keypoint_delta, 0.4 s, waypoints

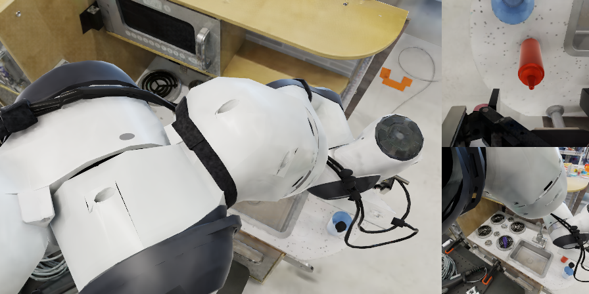R 291 766 329, 11 97 22, -90 0 44, 88. Camera 894, 0 88 47, 100 0 0

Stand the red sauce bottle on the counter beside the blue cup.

R468450483499500495501500498
